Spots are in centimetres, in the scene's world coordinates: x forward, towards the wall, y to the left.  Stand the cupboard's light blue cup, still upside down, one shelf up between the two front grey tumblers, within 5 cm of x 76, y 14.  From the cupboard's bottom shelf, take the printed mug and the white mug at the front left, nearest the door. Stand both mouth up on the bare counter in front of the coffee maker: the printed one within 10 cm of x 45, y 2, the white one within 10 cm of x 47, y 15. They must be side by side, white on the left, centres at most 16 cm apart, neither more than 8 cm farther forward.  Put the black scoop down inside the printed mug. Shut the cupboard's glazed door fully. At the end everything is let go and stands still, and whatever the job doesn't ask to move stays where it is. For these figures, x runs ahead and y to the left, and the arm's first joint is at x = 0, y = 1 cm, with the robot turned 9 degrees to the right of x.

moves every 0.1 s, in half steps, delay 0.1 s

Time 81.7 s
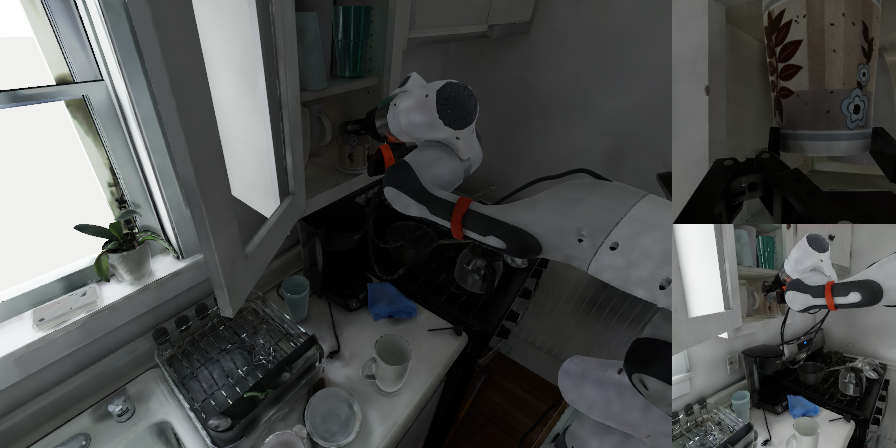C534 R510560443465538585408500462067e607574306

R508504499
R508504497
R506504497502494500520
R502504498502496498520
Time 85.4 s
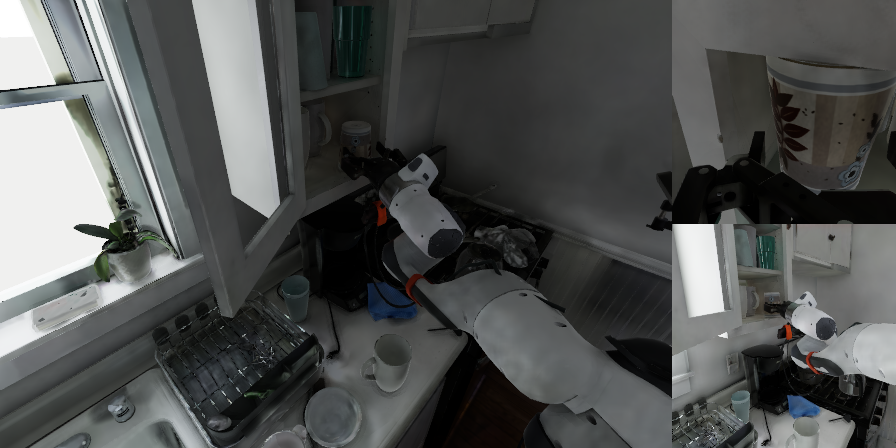C534 R512570442461483591408500461087e581598294

R494496501
R496494498
R498496498
hold
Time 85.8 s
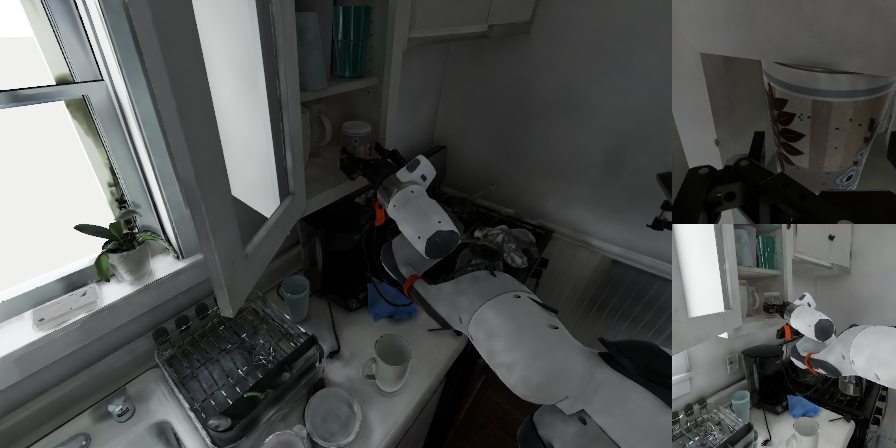C534 R511569442461482590408500460087e579599294

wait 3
R500500504
R499500508
R495500516
R492500523
R486500529
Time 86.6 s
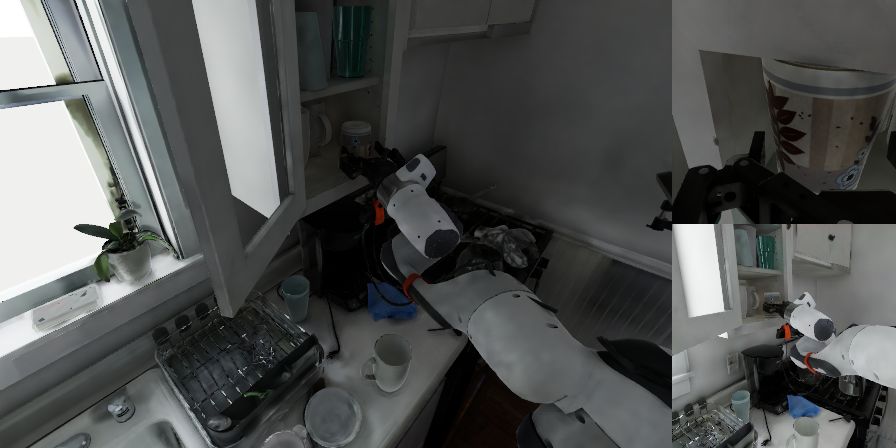C534 R511569443461482590408500461087e579599295

R483500532
R481500534
R481500532
R484500523
